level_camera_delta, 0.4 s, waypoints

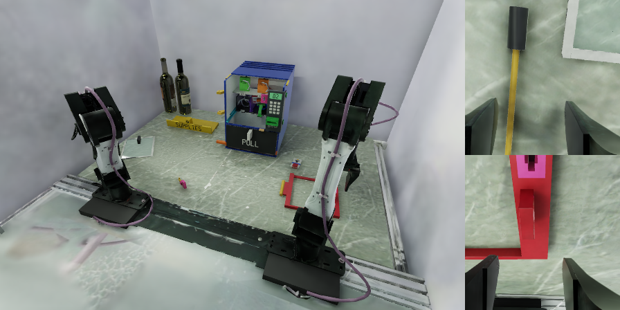R 346 556 620, 1 100 -2, 96 -1 -29, 41. L -491 588 820, -17 78 60, 96 -1 28, 44. Camera 627, 0 58 82, 100 0 0

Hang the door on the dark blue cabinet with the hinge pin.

R498501499500500501500 L482485512514510507501
